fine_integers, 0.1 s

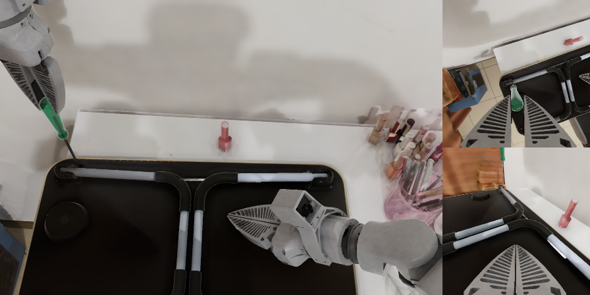R 374 21 25, 35 72 -61, 90 -44 0, 0. L 468 326 230, -11 -5 -99, -30 -95 8, 23. Camera 38 26 856, 50 3 -86, 6 -100 0
37440,2104,2536,-20814,-13076,-10343,0,46839,32610,23005,30306,-4747,-1602,2307

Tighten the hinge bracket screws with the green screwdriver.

37343,2009,2266,-20880,-13060,-10254,0,47285,32723,23339,30634,-2105,-1413,0
